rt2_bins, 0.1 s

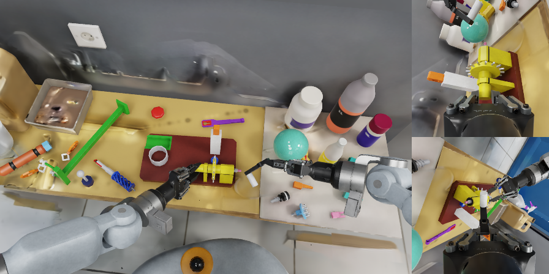R 384 -246 177, 54 74 -40, -26 60 76, 18. L 449 -66 76, 52 -76 -40, -48 12 -87, 24. Camera 84 -4 991, 45 -10 -89, -23 -97 0

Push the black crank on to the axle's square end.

0 130 130 123 120 125 141 255 128 128 128 128 128 128 255
